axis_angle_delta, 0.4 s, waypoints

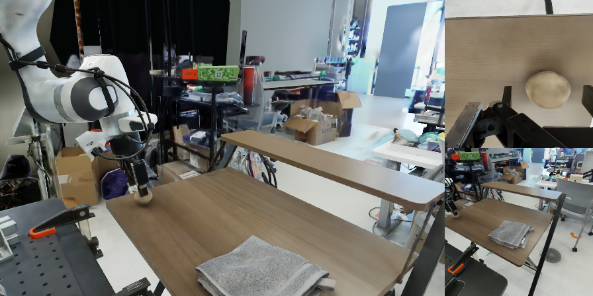R 505 289 46, 15 -1 -99, 2 100 -1, 77. Camera 266 -420 384, 56 77 -30, 81 -59 0

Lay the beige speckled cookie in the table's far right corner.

position: 0.9 0.2 -2.4; rotation: 0.18 -0.94 0.29 1.2; gripper: 3.4
